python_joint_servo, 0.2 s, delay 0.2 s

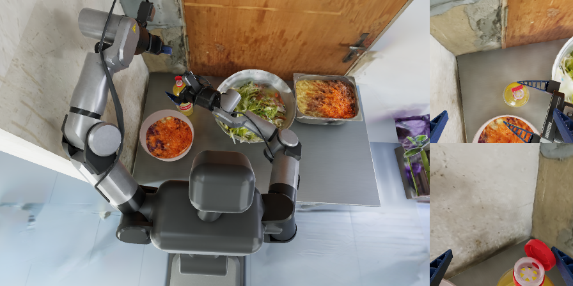R joints -75 -31 55 -80 117 -22 96, 546 182 285, 49 83 -26, 86 -51 -1, 101. L joints 24 164 39 -53 -30 -71 -92, 538 219 510, 57 -10 -82, -16 -99 1, 101. Camera -41 -11 1164, 34 0 -94, 5 -100 1
right.servo_j([-1.312, -0.536, 0.957, -1.398, 2.042, -0.386, 1.673])
right.gripper.move(0.101)
left.servo_j([0.427, 2.858, 0.678, -0.932, -0.519, -1.244, -1.612])
left.gripper.move(0.101)

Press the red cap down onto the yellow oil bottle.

right.servo_j([-1.246, -0.540, 0.898, -1.537, 2.222, -0.467, 1.814])
